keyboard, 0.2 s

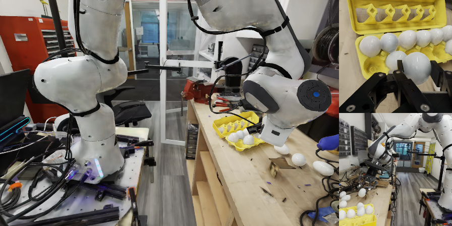R 367 343 567, 18 68 71, 94 -34 9, 43. Camera 467, 1 44 90, 100 -2 0

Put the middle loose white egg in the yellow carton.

> d18 f3 w17 i3 j4 x13
